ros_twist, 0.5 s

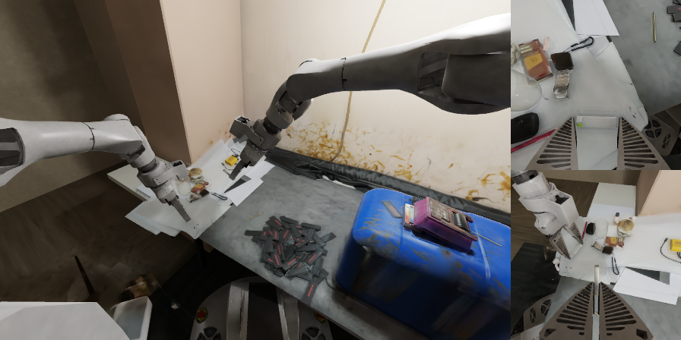R 365 101 203, 21 50 -84, 92 -39 0, 7. L 349 304 43, 15 -22 -96, -81 -59 0, 75. Base. Camera -235 24 615, 84 0 -54, 0 -100 0

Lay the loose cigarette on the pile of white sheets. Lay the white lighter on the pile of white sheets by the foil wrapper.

right_twist: {linear: {x: 0.002, y: 0.188, z: -0.131}, angular: {x: 0.08, y: -0.08, z: -0.35}}
right_gripper: {position: 0.008}
left_twist: {linear: {x: -0.014, y: 0.003, z: 0.068}, angular: {x: -0.01, y: 0.00, z: -0.02}}
left_gripper: {position: 0.088}
cmd_vel: {linear: {x: 0.000, y: 0.000}, angular: {z: 0.000}}
